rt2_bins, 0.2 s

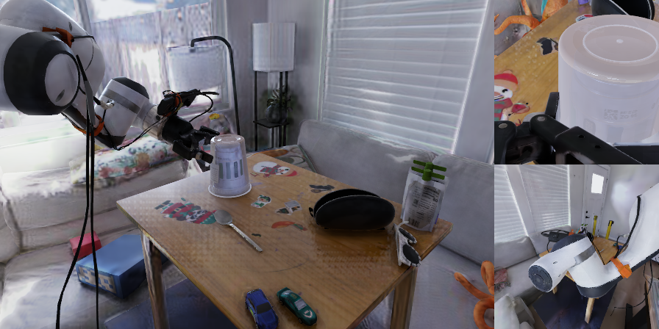R 642 169 96, 36 -87 -35, -93 -37 -4, 89. Camera 133 -449 392, 65 66 -38, 71 -71 -3

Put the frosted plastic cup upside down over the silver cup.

0 123 142 135 128 128 128 0
